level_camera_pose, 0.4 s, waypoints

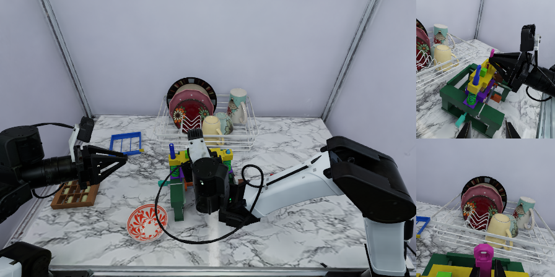R -17 433 473, -13 1 99, 98 -16 13, 12. L -211 394 387, 86 19 48, 52 -25 -82, 33. Camera 652, 1 64 77, 100 -2 0
R496608368487501599598484513012 L447598347586519548552475418033

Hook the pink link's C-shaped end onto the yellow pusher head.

R495608368486501599598484514038 L447598347586519548551474418033
